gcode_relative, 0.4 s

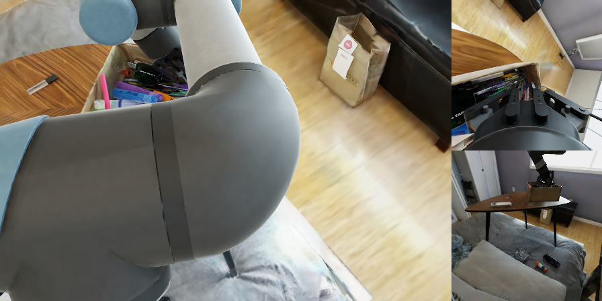R 625 -236 97, -46 -35 -81, -70 -43 58, 20. Camera 148 -1 788, 42 -25 -87, -52 -85 0

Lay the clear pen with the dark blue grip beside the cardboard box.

G91 G1 X-2.1 Y-1.9 Z-3.3
